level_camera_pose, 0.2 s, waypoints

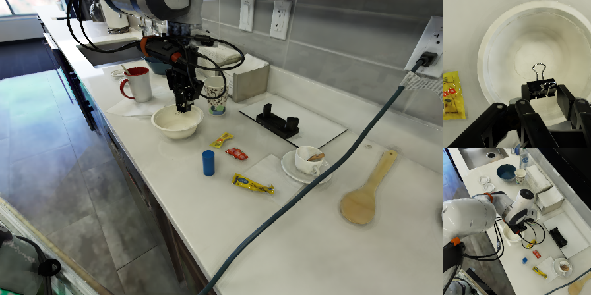R -113 310 573, -11 99 -8, -73 -3 69, 32. Camera 393, 0 64 77, 100 0 0
R472578393489599492427497569032

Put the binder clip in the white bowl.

R472586394493599492426500568000
